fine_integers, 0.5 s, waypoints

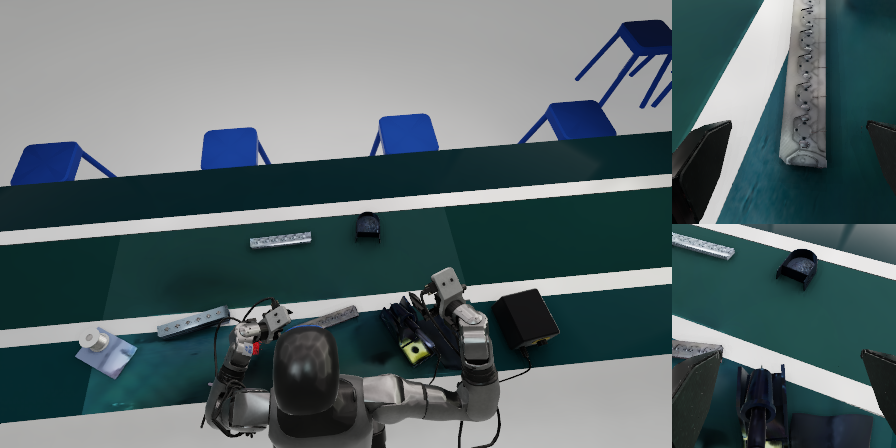R 233 -275 264, 76 32 -57, 38 -93 -2, 82. L 232 67 51, 25 -74 -63, -94 -34 3, 82. Camera -98 -43 1153, 51 -3 -86, -9 -100 -2
23325,-27484,26422,-25764,-4962,-13436,8180,23210,6670,5059,20090,-13959,9351,8180

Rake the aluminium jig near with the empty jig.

23325,-27484,26425,-25765,-4963,-13438,8180,23141,4570,4551,19567,-14886,8880,8180
